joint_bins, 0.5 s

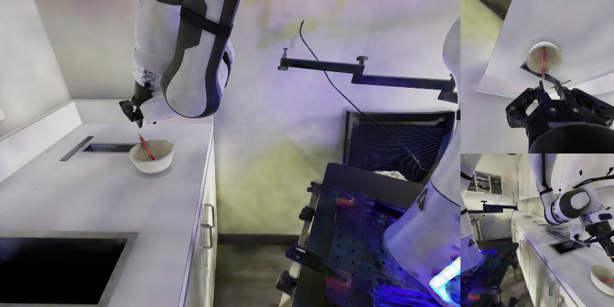R joints 36 29 -39 -130 -13 187 41, 666 -36 163, 54 -22 -81, 40 92 1, 36. Camera 213 370 412, 37 -76 -53, -90 -44 0

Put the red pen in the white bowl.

127 128 129 128 128 128 128 102
